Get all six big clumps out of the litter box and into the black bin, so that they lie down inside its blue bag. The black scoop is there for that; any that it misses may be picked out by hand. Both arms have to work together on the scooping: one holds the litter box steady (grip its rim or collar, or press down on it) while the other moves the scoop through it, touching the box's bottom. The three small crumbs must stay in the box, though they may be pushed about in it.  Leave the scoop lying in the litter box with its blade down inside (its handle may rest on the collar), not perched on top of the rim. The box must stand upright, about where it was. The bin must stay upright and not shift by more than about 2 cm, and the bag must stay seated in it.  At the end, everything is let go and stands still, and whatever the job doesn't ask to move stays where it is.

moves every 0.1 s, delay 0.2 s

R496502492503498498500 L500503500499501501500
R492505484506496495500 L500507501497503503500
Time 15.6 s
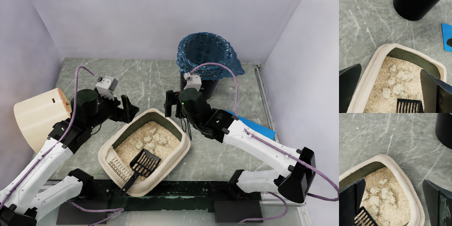C560 R510679369468546583595519526086 L465676364554534577584472453086

R486508472511493492492 L500512502495505505495
R483504465516492491492 L500516502494507507495
R487496471518494493493 L499511502495508507500
R488492474520496494493 L500507501497509506500
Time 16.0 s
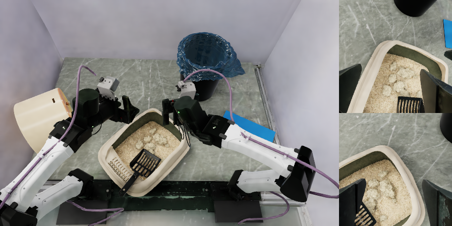C560 R507685362465548581594512533082 L465679364554538575584472453084

R488492475521497494494 L501502501498510506500
R489493476519498494500 L502498502499510505500
R488495474519497494494 L502498503498510505493
R488495474520497494494 L502500503498510506493
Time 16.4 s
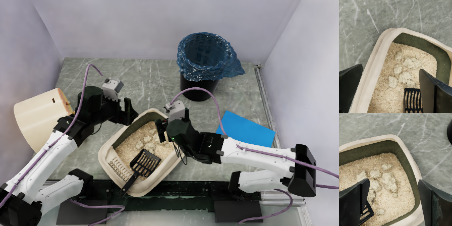C560 R501688351459540582589497545073 L464687365555549568583474451082

R489497476518498494495 L502499503498510505495
R488500473518497492493 L502500503498510506500
R487500472518498492493 L501501503498510506500
R489500474517498493495 L501499503499510505500
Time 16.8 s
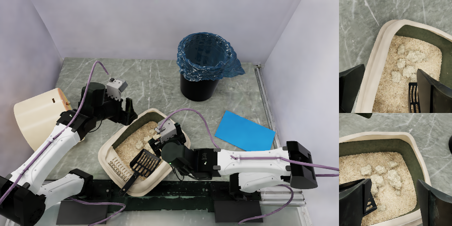C560 R496689341454531583584484552068 L464690365556555562582476448076

R488502471518497493494 L501501503498510505493
R488501471518497493494 L501502503497510505493
R489499472517497494500 L501500504498510505495
R487500470517496493494 L501502504497510505500
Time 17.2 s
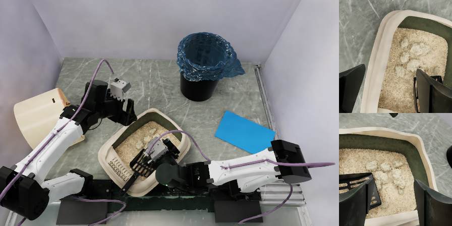C560 R490693330449523583576466556058 L463695365556563554579478443072

R487500469517496493494 L501503504497510505500
R489500471515497494495 L501501504498510504500
R487503469516496493493 L501503503497510505493
R487504468517496493494 L500504503496511505493
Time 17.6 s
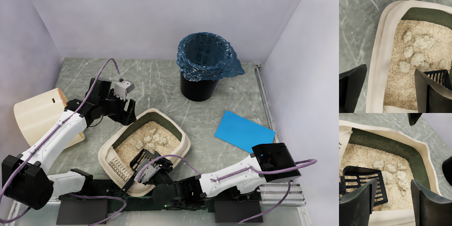C560 R484696319443516581566450556051 L463699366555570546577480439069

R489503474515497494500 L501501504497510504495
R488505472516495493494 L501504504496510505500
R487505472517494493494 L501506503495511505500
R490502478513495495500 L501501503497509504500
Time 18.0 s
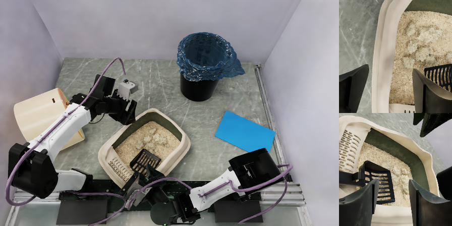C560 R479700310438510578555435552044 L463703367553576538574481435063

R489507476514494493500 L501503503496510504493
R486506476515493493500 L501504502496510505493
R482511475516491492500 L502502503496509504494
R480514475517490491500 L502501502497508503500
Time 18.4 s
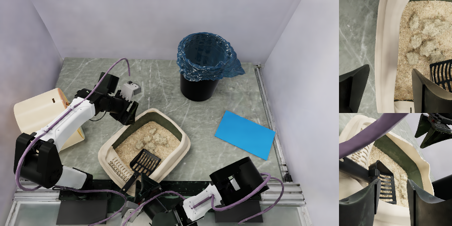C560 R475704303433505574544422545040 L462707367550581530570482431059

R480504478513490495500 L501498501498506501500
R480498480510491498495 L502494501500505500500
R482497482507491499495 L503492502501504499500
R484500483506492499500 L503491502501504499500
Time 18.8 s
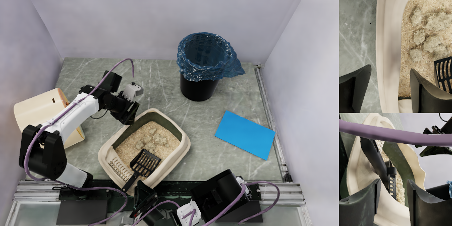C560 R472712299429503570530411534039 L462710368548585524568482429056

R486500485505493499500 L503491502501503499500
R487502485505493499500 L503491502501503499500
R488502487504494499500 L504492502501502498500
R489501488503495500500 L503496500
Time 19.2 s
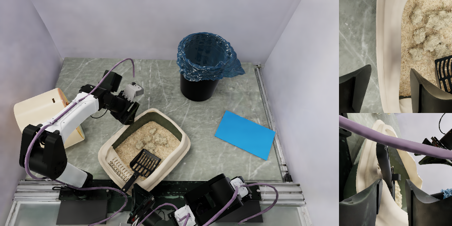C560 R469714296424501565523407528035 L462710368548585523567482428056

R489501489503495500500 L502499499
R490501489503496500500 L502500499
R492500490502496500500
R493498491
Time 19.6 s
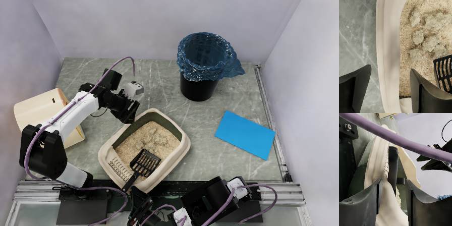C560 R467716294422501562519405525035 L462708368549584523566482427056

R494496492499498502500
R495496493499499503500
R495496493499499503500
R495496493499499503500
